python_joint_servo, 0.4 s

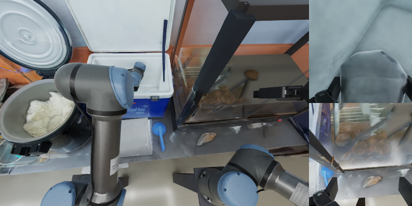R joints -52 -34 -113 -99 74 36, 261 -365 613, 49 2 -87, -3 -100 -4, 88. L joints -100 -141 -86 -73 107 -135, 544 155 65, -41 37 -83, 83 54 -17, 88. Camera 71 -1 942, 47 -5 -88, -5 -100 3
right.servo_j([-0.902, -0.586, -1.975, -1.724, 1.283, 0.630])
right.gripper.move(0.088)
left.servo_j([-1.740, -2.459, -1.498, -1.270, 1.874, -2.365])
left.gripper.move(0.088)

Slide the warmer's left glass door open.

right.servo_j([-0.795, -0.542, -2.041, -1.750, 1.264, 0.729])
left.gripper.move(0.087)
